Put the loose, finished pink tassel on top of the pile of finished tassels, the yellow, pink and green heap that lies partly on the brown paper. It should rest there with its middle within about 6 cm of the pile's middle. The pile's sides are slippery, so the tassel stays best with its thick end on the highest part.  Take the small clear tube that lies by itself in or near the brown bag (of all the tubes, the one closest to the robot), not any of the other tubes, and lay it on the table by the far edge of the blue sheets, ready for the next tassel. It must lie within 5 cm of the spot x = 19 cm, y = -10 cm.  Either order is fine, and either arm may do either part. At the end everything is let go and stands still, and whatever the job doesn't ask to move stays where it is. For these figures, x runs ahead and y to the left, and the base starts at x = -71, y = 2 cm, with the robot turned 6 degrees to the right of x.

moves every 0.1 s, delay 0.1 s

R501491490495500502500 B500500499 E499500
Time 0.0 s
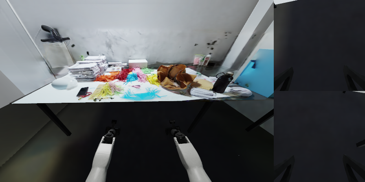C533 R583687362506562578599486503090e578655211 L440686361491562578599516498089e447654211 E500533

R498481479491499504500 L498500500
R500463471488498505500 L498500501
R505462460489497504500
R501469478492498503500 L498498500
R503461475487498503500e672432526 L499497500
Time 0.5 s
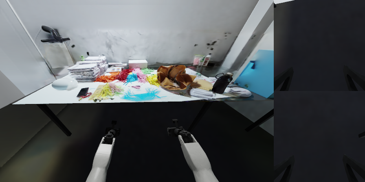C533 R584679354502573569600493505090e585653209 L440688361491563577599516498089e447654211 E500533

R503448466479497505500e687411541
R503429463477495504500e689394552
R505435463478495502500e674394552
R506422459475494501500e673379559
R507435457475494500500e658381555
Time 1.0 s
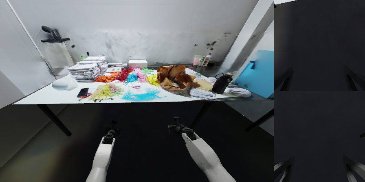C533 R582669354496574567600498508090e612645214 L440688361491563578599517498089e447655211 E500533

R508423458475493498500e646377558
R510433458476494497500e632380553
R512443460478495496500e618385547
R513430462479495495500e606385548
R515441465481496495500e593392542
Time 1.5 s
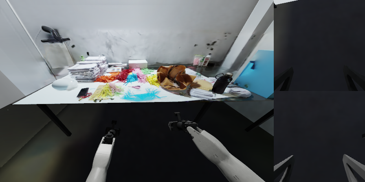C533 R580657352492579561599501512090e633632223 L439688361491562578599517498089e447655211 E500533

R515427470483496495500e581395543
R516437475486497495500e569404536
R514425481488497495500e563397539
R513415488490496496500e560383543
R512428491492498497500e549397535
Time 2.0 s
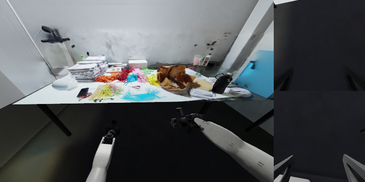C533 R581641347491585551598500518090e651610235 L439688361491562578599517498089e447655211 E500533

R511417494492498497500e545389536
R512428494494499497500e539399529
R513417496494499497500e536391529
R514425497495500498500e532399524
R514413499494500498500e530391525
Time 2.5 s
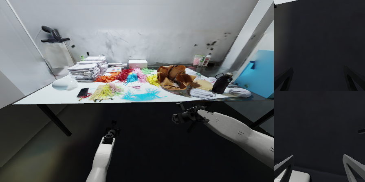C533 R580630348490587548598500522090e658595243 L439688361491562578599517498089e447655211 E500533

R515421498495501499500e527398520
R515429498495501499500e524405515
R516416500495502499500e522398516
R517423500496502499500e520405513
R517429500496503499500e518411509
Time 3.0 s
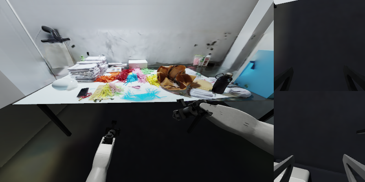C533 R579622348490588546597499524090e661583248 L439688361491562578599517498089e447655211 E500533

R517416502496503499500e516405511
R517423502496503500500e515410508
R516429501497504500500e514415505
R517418504498503500500e512418504
R516441500498504500500e511428500
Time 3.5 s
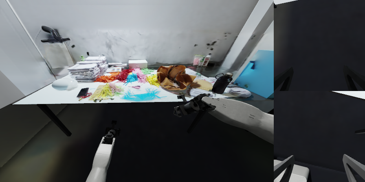C533 R579614349490589544597498525090e663572251 L439688361491562578599517498089e447654211 E500533

R516429504498504500500e509421502 L500497500
R515427506498503500500e508418502 L500496501
R513433506497503500500e505417503 L500498501
R512430509498503501500e504415503 L502498500
R511439510498503501500e503420505 L502497501
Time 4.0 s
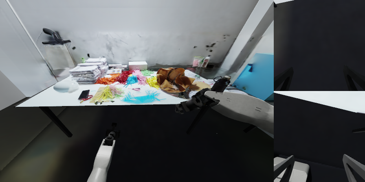C534 R585602347492590543597498524090e668559249 L443694359491563577599517498089e451651209 E500533

R510439511e502420504 L501498502
R509446511497503501500e500425506 L499503501e503466506
R509439512498502501500e500419505 L499505499e504461506
R509443514498503500500e498425507 L501502498e504459507
R508440515499502500500e498424507 Le504459509
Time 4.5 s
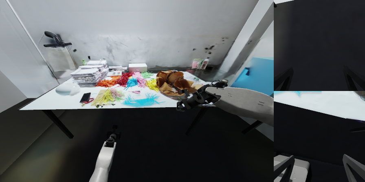C533 R583601352492591541597498524090e664553255 L439707364492563577599517497089e448653216 E500533

R507451514497502500500e497434509 Le504459510
R506448515e496433509 L499502500e504459511
R504455514e495443510 L499504499e504458512
R504452514e495442509 L500504499e504458513
R502460513498502500500e495452510 L501503499e505458514
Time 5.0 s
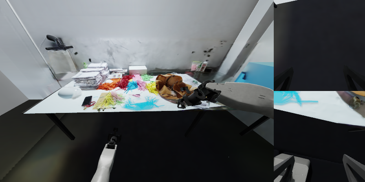C534 R586599352492592539597499524090e665545253 L440718360491563577599517498089e451653214 E500533

R500457512499501500500e495452509 L500502500e505458516
R497465508 L500503500e503468513
R497463506500499500500 L500503500e503468514
R496475502497500500500 L500504499
R496486501 L500503499
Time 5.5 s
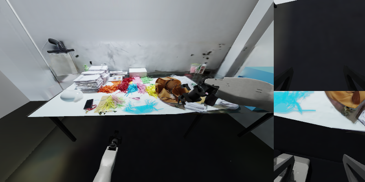C534 R589598362492592539597498525090e667544262 L442733364490563577599517499089e456657222 E500533

R496495499 L501503499
R496501498 L501505499
R496503498 L500507499
R497502499 L500506499
R498501500 L500504499
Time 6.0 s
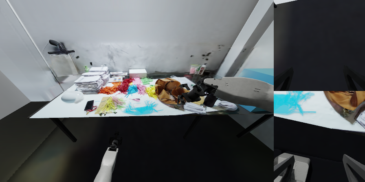C534 R586602356492592538597499523090e663546255 L439739359491563577599517498089e451658219 E500533

hold
hold
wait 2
R500499500500500500500 B505501500
B510503500
B514504500
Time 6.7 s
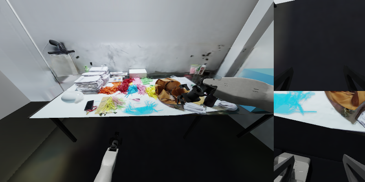C534 R585602356492592538597499523090e662546257 L440740360491563577599517498089e451658221 E500533

B517505500
L499498501 B519506500
B519506500
B519506500
B519506499
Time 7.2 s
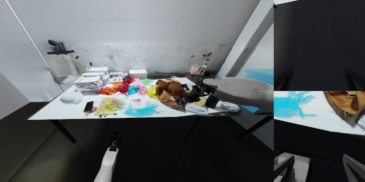C534 R588602359491592538597499524090e666545260 L442739361490563577599517499089e456658222 E500533

B519506499
B519507500
B519507500
B519507500
B519506500
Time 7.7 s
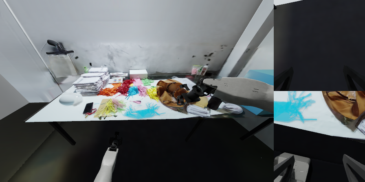C533 R588599360491592538597499525090e666543261 L442737362490563577599517499089e456655222 E500533

B519506500
B519506500
B519506500
B519506500
B519506500
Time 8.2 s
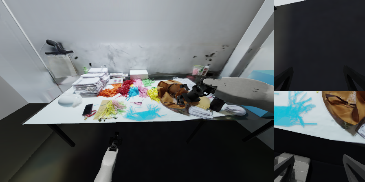C533 R587601360492592538597499523090e664544260 L441738364492563578599517497089e453656225 E500533

B519506500
B519507500
B518507500
B518507500
B518506500
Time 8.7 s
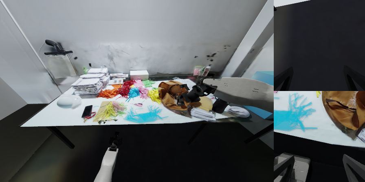C533 R588602361491592538597499525090e667546262 L442740362490563577599517499089e457658223 E500533

B519506500
B519506500
B519506500
B519506500
B519506500
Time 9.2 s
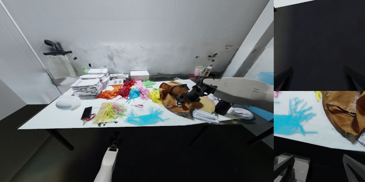C533 R586601361492592538597499524090e663544261 L440738364491563577599517498089e452657224 E500533

B519506500
B519507500
B519507500
B519507500
B519506500
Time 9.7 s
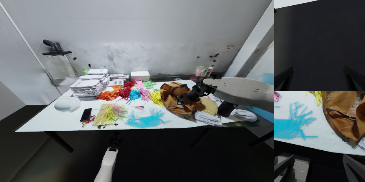C533 R588606361492592538597499524090e666550262 L443744364491563577599517498089e455662225 E500533

B519506500
B519506500
B519506500
B519506500
B519506500
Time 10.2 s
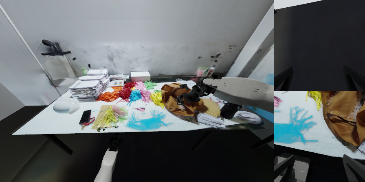C533 R588599360492592538597499523090e665542259 L443736364492563578599517497089e454654224 E500533

B519506500
B519507500
B519507500
B518507500
B518506500
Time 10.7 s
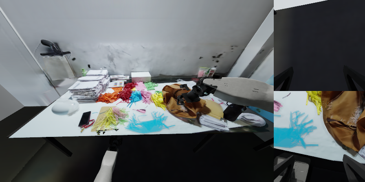C533 R584600359492592538597499523090e662544259 L439738363491563577599517498089e451656223 E500533

B518506500
B519506500
B519506500
B519506500
B514505500
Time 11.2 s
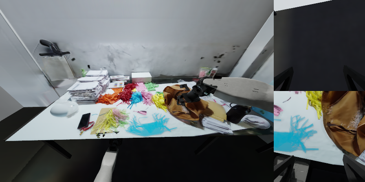C533 R584601359492592538597499523090e661544258 L438738364492563578599517497089e450657223 E500533

B509504500
B505502500
hold
hold
hold
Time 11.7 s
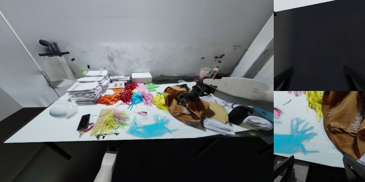C533 R586600360491592538597499524090e663544262 L440738363491563577599517499089e453655223 E500533

hold
R504512507498503497488
R508525513496506493488
R506524511496505494494
R502523509495504494481 L501496500
R505525513495506493481 L502495502
R511529518494508491490e484513524 L502497502
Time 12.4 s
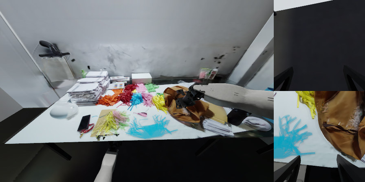C533 R593616366505595532598490514056e662547269 L443741363491563577599517498089e456654226 E500533

R503521511495504494500e488515517 L501498500e502488506
R503527510495505494482e485504521 L500501499
R510537511493507492482 L500504499
R509530513494507491491 L500502499
R501514513496504494500 L501496502
